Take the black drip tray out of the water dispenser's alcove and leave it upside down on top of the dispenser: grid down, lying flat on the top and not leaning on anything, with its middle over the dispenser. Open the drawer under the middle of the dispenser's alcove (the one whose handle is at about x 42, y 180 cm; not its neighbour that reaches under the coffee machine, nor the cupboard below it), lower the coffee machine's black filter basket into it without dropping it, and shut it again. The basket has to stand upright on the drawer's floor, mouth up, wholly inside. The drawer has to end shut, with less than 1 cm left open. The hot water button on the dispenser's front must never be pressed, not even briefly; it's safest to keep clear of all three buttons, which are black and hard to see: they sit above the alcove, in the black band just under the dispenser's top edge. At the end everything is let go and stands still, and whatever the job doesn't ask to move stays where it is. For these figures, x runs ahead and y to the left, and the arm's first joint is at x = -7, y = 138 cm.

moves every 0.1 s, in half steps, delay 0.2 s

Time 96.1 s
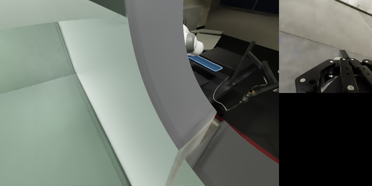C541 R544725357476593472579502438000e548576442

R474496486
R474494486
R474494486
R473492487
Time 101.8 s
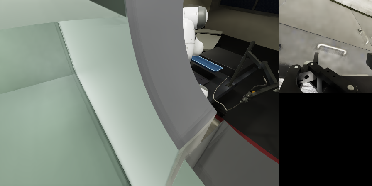C541 R557695366475592470578501438088e559549457

done
